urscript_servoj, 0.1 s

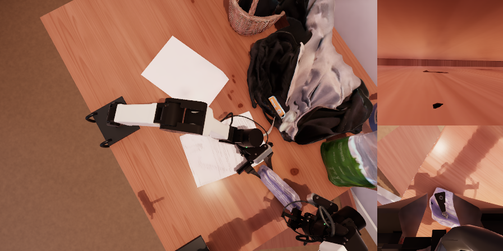R joints -1 113 94 -74 3 -37, 358 -318 102, -7 -4 -100, -56 83 1, 37. L joints -40 141 81 36 39 12, 374 -152 20, 14 -94 -31, 99 15 -2, 49. Camera 154 47 913, 7 11 -99, 86 -51 0
servoj([-0.0250, 1.9650, 1.6460, -1.2963, 0.0575, -0.6483]) # right
rq_move(149) # right
servoj([-0.6906, 2.4534, 1.4114, 0.6323, 0.6733, 0.2043]) # left
rq_move(114) # left

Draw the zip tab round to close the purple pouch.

servoj([-0.0885, 1.8230, 1.4630, -1.1011, -0.0696, -0.7462]) # right
rq_move(145) # right
rq_move(131) # left
